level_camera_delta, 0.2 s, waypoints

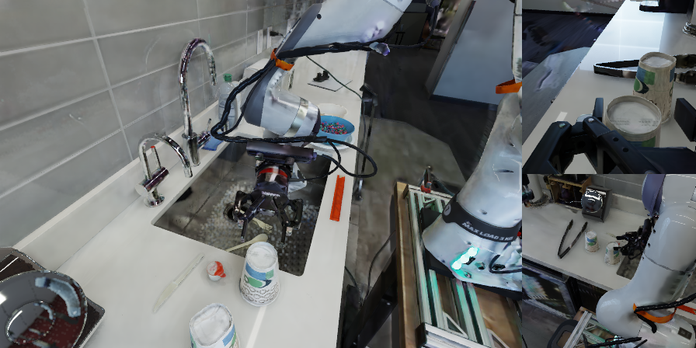R 26 389 303, -14 23 -96, -99 1 15, 71. Camera 692, 4 61 79, 100 -6 0

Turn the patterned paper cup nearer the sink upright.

R498512497501500500501
